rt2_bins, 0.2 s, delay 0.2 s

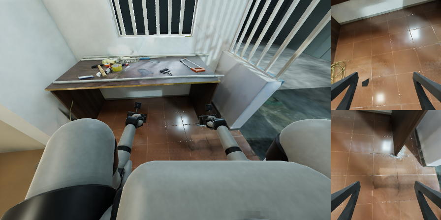R 586 -265 -100, 73 -9 -68, 4 -98 18, 89. L 596 270 -83, 76 11 -65, -2 -98 -19, 89. Base. Camera 63 58 531, 70 0 -72, 0 -100 0

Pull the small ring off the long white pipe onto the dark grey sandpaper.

0 128 128 139 128 128 128 3 128 128 139 128 128 128 2 128 128 128
